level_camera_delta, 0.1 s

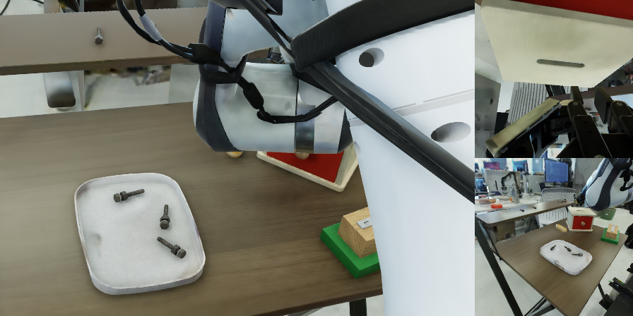R 195 533 875, 21 65 74, -97 1 26, 22. Camera 690, 9 63 77, 99 -15 0

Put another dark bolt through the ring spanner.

R476490470482478504499
